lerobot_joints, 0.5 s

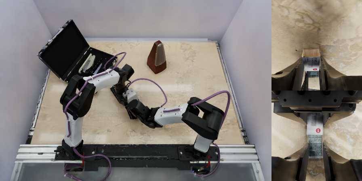R joints 62 101 43 16 21 17, 234 33 20, 64 45 -62, 58 -81 1, 28. L joints -35 117 81 -53 1 -69, 281 67 14, 0 -2 -100, 55 -83 2, 31. Camera -157 6 955, 48 0 -88, 0 -100 0
{"right_j1.pos": 62.5, "right_j2.pos": 100.7, "right_j3.pos": 43.4, "right_j4.pos": 16.5, "right_j5.pos": 21.3, "right_j6.pos": 17.2, "right_grip.pos": 32, "left_j1.pos": -35.0, "left_j2.pos": 116.6, "left_j3.pos": 81.3, "left_j4.pos": -53.0, "left_j5.pos": 0.5, "left_j6.pos": -68.7, "left_grip.pos": 36}

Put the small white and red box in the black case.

{"right_j1.pos": 63.2, "right_j2.pos": 102.9, "right_j3.pos": 45.7, "right_j4.pos": 17.1, "right_j5.pos": 23.9, "right_j6.pos": 19.5, "right_grip.pos": 55, "left_j1.pos": -35.1, "left_j2.pos": 116.8, "left_j3.pos": 81.3, "left_j4.pos": -53.6, "left_j5.pos": 0.1, "left_j6.pos": -68.8, "left_grip.pos": 31}
